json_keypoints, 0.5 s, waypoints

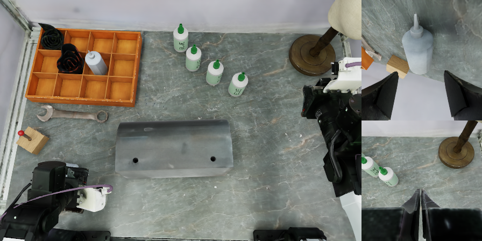R 378 -310 263, 93 -1 -36, -1 -100 1, 0. L 179 343 84, 38 7 -92, -92 16 -36, 69. Camera 116 2 866, 29 0 -96, -1 -100 0
{"right": {"points": [266.2, -308.3, 306.2, 378.1, -299.7, 262.7, 377.9, -319.7, 262.8]}, "left": {"points": [133.4, 333.7, 194.6, 138.1, 349.5, 67.8, 219.5, 335.7, 100.0]}}

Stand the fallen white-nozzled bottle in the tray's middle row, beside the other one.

{"right": {"points": [266.3, -308.1, 306.3, 378.2, -299.6, 262.8, 378.0, -319.6, 262.9]}, "left": {"points": [158.1, 340.0, 137.4, 161.5, 356.0, 10.4, 244.1, 342.9, 42.6]}}
